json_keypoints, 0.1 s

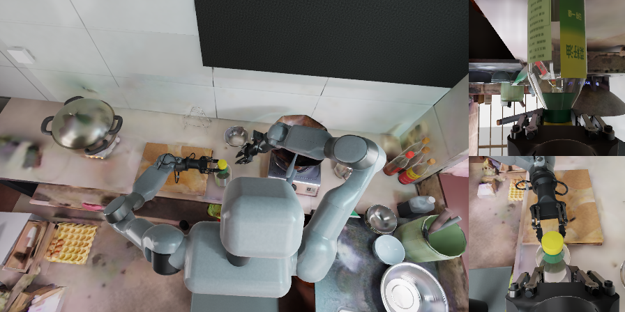R 470 20 255, 1 56 -83, 100 -4 -2, 36. L 471 95 172, 4 -98 -17, 100 4 0, 42. Camera -96 8 1368, 47 2 -88, 5 -100 0
{"right": {"points": [469.4, -46.9, 354.9, 442.5, 21.1, 255.8, 498.2, 18.8, 254.8]}, "left": {"points": [467.0, 213.5, 192.1, 502.6, 96.5, 171.9, 440.3, 94.2, 171.7]}}

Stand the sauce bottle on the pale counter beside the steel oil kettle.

{"right": {"points": [471.5, -36.3, 354.4, 442.6, 31.1, 255.3, 498.8, 30.3, 254.4]}, "left": {"points": [467.8, 215.5, 191.9, 482.6, 97.8, 170.9, 462.6, 97.0, 170.8]}}
